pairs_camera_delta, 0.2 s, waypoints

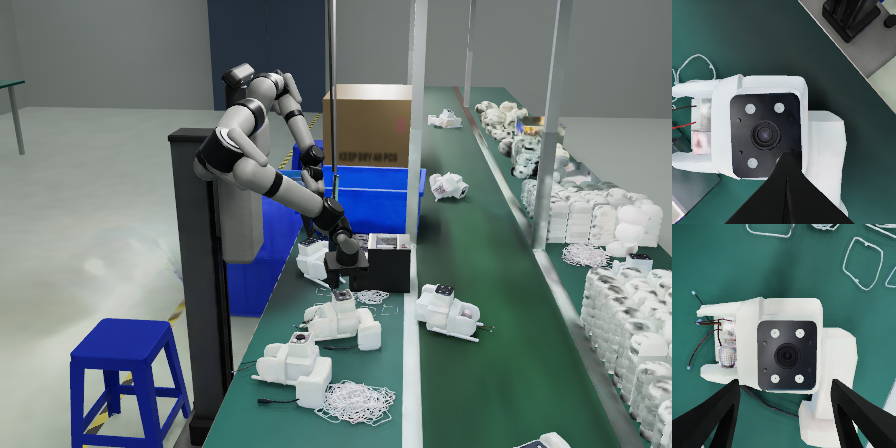R 20 159 1672, -8 78 62, 98 -6 21, 58. L -84 30 2061, -14 99 -1, -68 -9 73, 0. Camera 870, 0 -94 -34

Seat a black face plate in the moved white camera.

R: position x=+0 y=+0 z=+0 grip=+1 | L: position x=+0 y=+6 z=+0 rotation rx=+0.1 ry=+0.3 rz=+0.0
